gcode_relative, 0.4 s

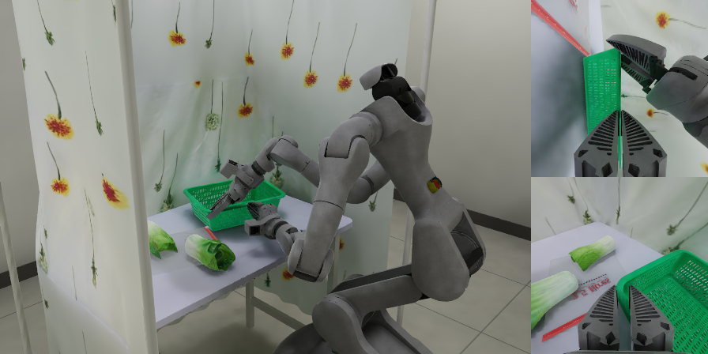R 580 103 85, 60 36 -72, 57 -82 6, 28. L 492 -16 95, 88 -47 -1, 1 0 100, 5. Camera -590 1395 857, 55 -76 -34, -81 -58 0

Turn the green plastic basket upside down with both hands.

T1 G91 G1 X0.5 Y0.3 Z0.9 A0.0 B-0.1 C0.1 S42.8
T2 G91 G1 X-0.4 Y0.0 Z-0.6 A0.0 B-0.2 C0.0 S0.0
